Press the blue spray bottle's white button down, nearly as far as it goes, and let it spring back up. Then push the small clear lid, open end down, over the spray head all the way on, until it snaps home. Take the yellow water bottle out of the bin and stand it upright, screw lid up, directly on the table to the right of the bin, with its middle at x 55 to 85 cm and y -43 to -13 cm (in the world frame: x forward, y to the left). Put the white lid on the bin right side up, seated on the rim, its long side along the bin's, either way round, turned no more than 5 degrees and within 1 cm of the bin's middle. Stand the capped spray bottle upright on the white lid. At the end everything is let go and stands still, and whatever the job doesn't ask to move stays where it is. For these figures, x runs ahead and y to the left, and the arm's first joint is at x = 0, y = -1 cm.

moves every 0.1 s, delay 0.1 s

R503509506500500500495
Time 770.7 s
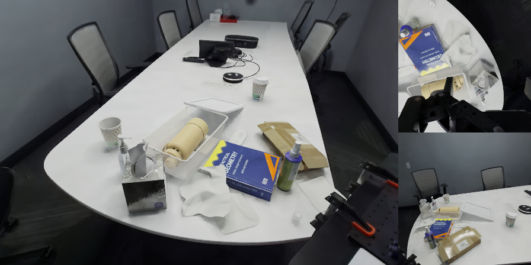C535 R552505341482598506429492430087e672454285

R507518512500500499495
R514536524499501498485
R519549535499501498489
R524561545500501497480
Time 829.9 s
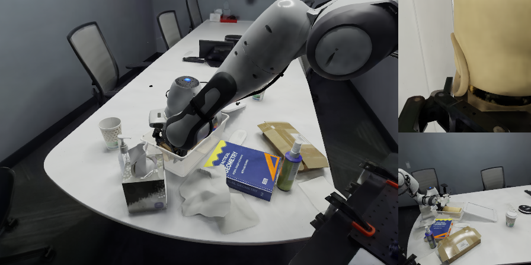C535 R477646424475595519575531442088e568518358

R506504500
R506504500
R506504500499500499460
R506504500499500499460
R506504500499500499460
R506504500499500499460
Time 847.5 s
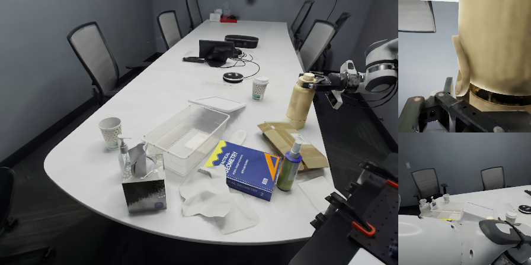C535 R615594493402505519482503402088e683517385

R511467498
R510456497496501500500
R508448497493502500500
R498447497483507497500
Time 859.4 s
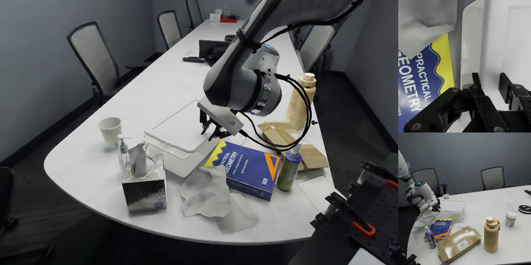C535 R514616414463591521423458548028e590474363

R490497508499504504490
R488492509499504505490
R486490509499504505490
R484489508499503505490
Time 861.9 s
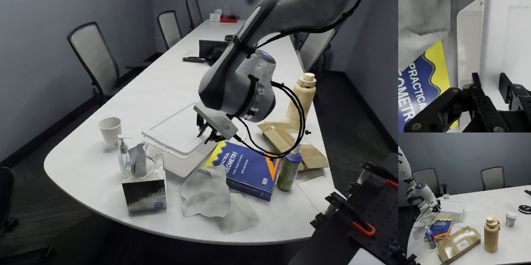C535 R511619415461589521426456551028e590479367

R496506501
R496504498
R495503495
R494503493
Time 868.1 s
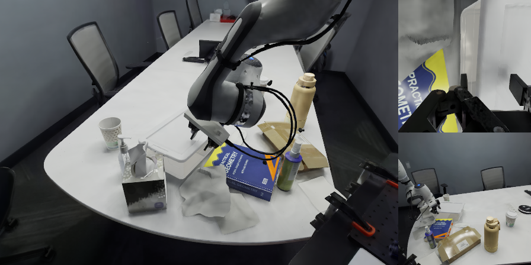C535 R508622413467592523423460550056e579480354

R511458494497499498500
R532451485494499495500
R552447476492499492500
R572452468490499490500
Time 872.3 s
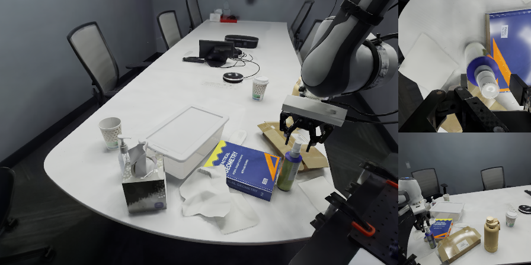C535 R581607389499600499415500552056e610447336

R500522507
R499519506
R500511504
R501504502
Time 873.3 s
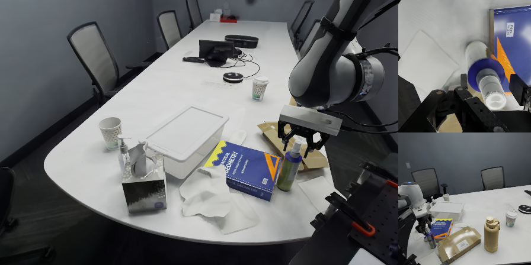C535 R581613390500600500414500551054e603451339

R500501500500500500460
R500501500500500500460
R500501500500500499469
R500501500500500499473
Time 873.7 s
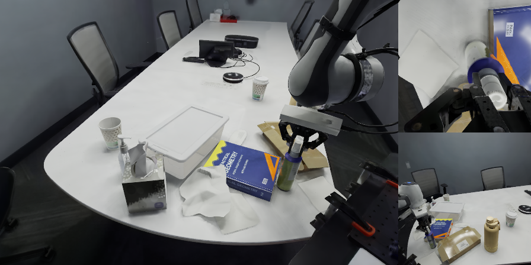C535 R581612390500600500414500551027e603451339

R500501500500500499473
R501501500500500500473
hold
hold
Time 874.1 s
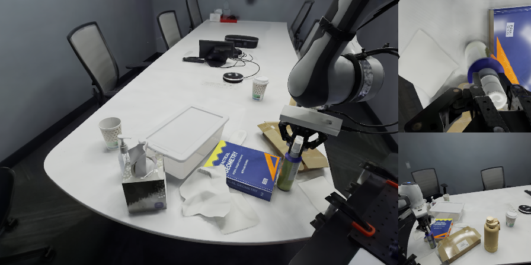C535 R581612390500600500414500551027e603451339

hold
hold
hold
hold
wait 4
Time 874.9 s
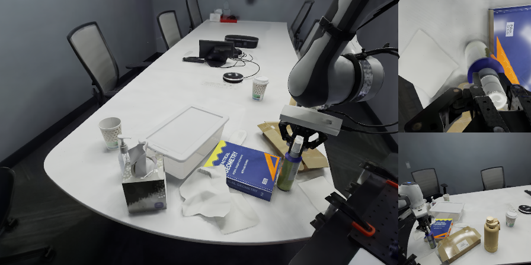C535 R582612391500600500414500551027e603451338

R500493500
R500485500
R500469499
R498454495
R494434489498501502490
R491420481496502505490
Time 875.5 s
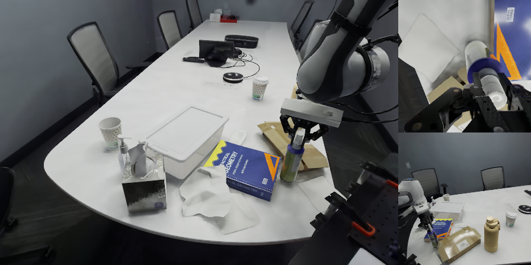C535 R584606396505600504413502549027e608448336

R488411479494503506490e675483505
R487400483495503506490e674494501
R475400499497504506490e637500501
R462405516499504508490e591504500
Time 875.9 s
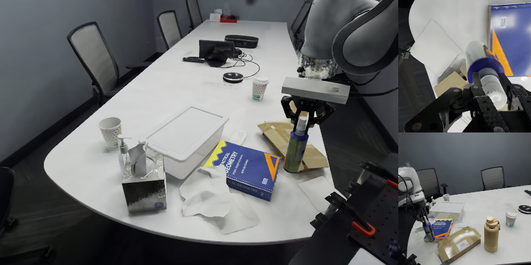C535 R580589392506600500413505548027e633442335

R446432528500503507490
R437461532
R428486533
R424499539501499494490
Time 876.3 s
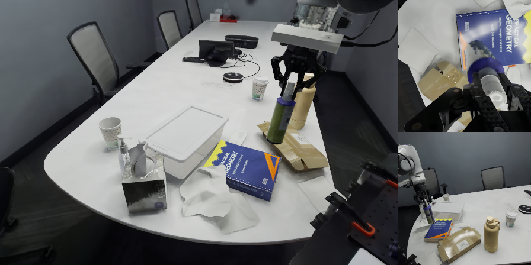C535 R565568399494600499415496552027e646442335

R422504547503498492490
R422505553504497492490
R421505553504497492490
R421505551503497493490
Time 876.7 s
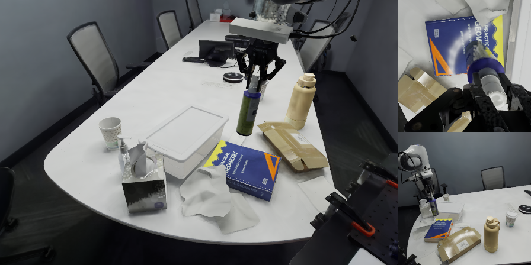C535 R543568410495600498415497553027e614445332

R422504550501498494490
R422501549500498496490
R422500548499498497490
R422500546
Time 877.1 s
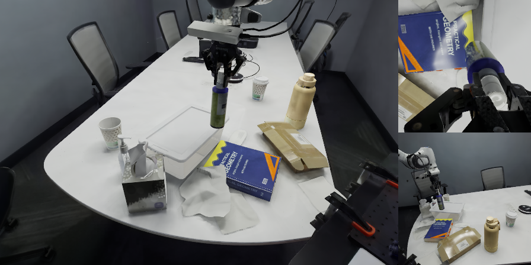C535 R521571423499600501415499553027e588460334

R428507542
R434514539
R449521530
R461524523
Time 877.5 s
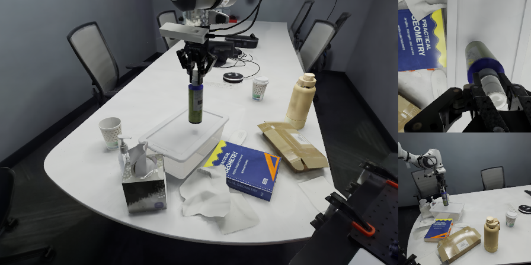C535 R503575435500600500414500551027e576476344

R474519513
R482512506
R486503500
R489498498
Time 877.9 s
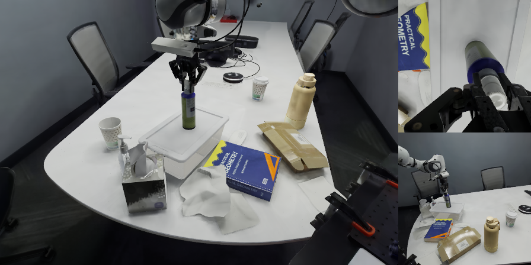C535 R497584440501600500413501550027e572488351

R491502497
R492503496
R496503492
R500504488
R500504488
R500504488
R500504488
R500504488
R500504488
R500504488
R500504488
R500504488
R500504488
R500504488
R500504488
R500504488
R500504488
R500504488500502500529
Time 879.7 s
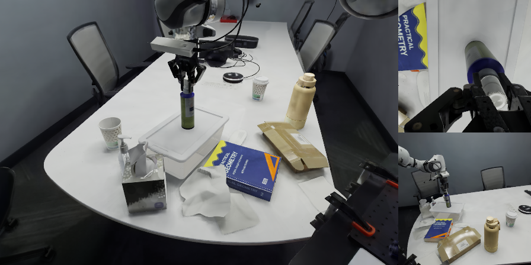C535 R497585440501600500413501550027e572489351

R500504488500502500529
R500504488500502500529
R498500489500501500520
R498496491500501500511
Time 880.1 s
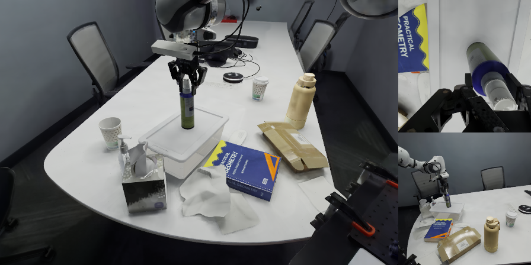C535 R497587439501600500414501550050e572489350

R499494494
R500492498
R501492500
R502494502
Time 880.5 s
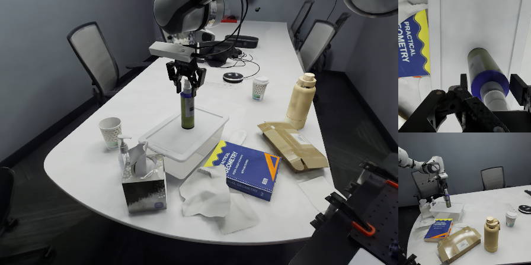C535 R496587437501600500414501551056e571488349

R502497502
R502499502
hold
R500489501
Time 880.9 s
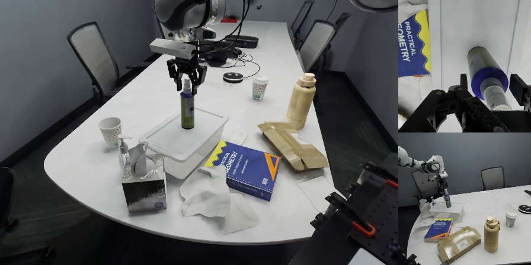C535 R497585437500600500414500551056e572486349

R500478501
R500462500
R501450499
R505446495
R509448491
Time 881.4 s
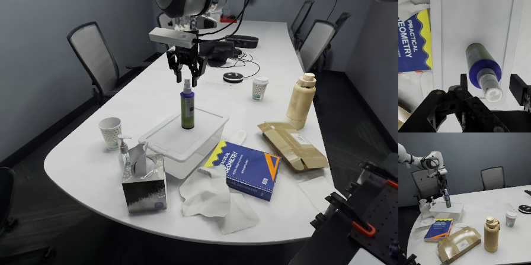C535 R497576438499600500414499551056e574483348

R523464479
R536480468
R543493460
R544499458
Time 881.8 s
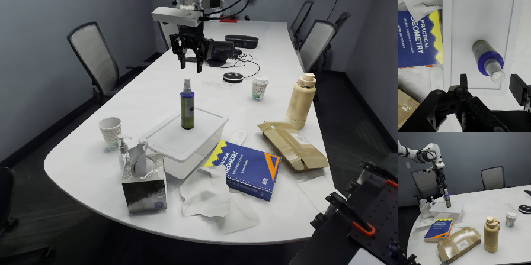C535 R502564434500600500414500551056e578473343

R537500465
R529499472
R519498483
R510497492
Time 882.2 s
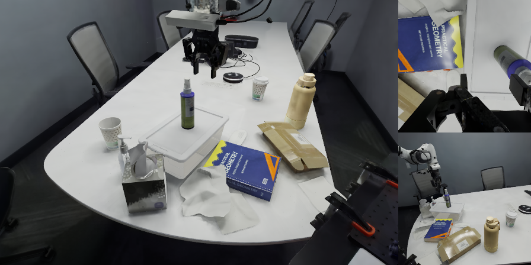C535 R512565424502600499414502551056e584463336

R505496499
R501496502
R500496504
R499496504
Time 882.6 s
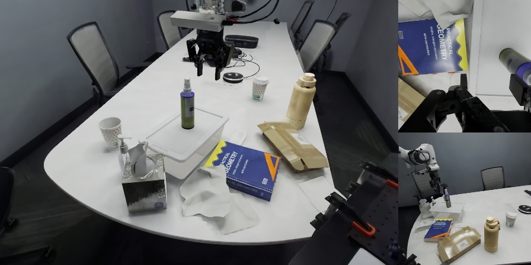C535 R514565422501600498414502551056e587461335

R499496503
R499497502
R500498501
hold
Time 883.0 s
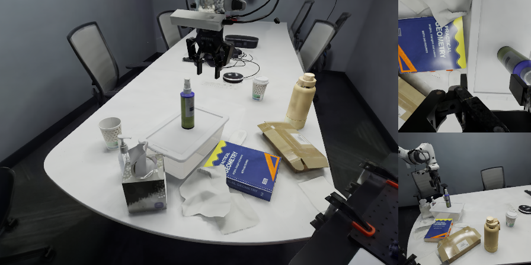C535 R514564422501600500414501551056e587461335

hold
hold
hold
hold
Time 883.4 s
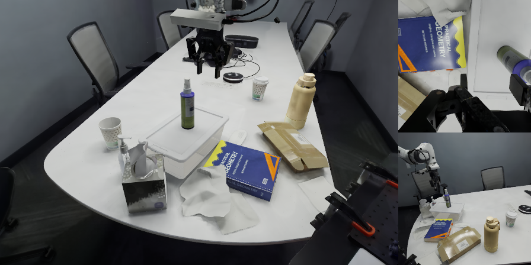C535 R514564422501600500414501551056e587460335

hold
hold
hold
hold
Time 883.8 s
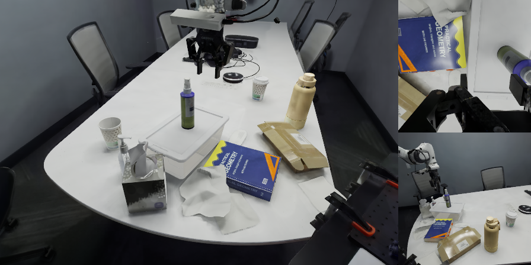C535 R514564422501600500414501551056e587460335

hold
hold
hold
hold
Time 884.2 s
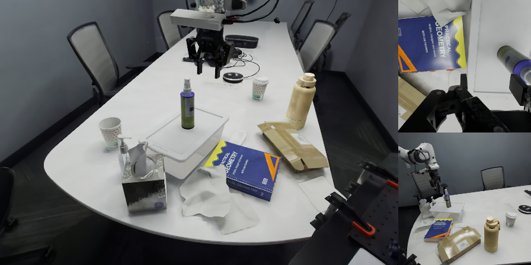C535 R514564422501600500414501551056e587460335

done
